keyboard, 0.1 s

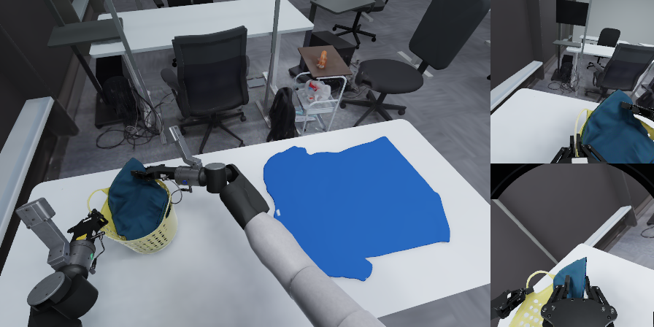R -329 591 426, -96 18 19, 26 58 77, 27. L -423 600 288, -34 43 83, 89 -12 43, 3. Camera 794, 0 79 61, 100 0 0

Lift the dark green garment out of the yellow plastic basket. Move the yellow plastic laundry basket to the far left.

R> r1 x27 L> x3
